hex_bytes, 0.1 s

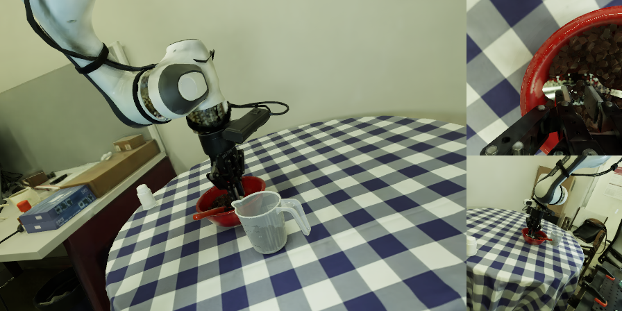R -87 290 609, 0 100 0, -50 0 -86, 22. Camera 329, -10 31 95, 95 32 0

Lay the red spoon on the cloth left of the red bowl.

800800800800800800C00
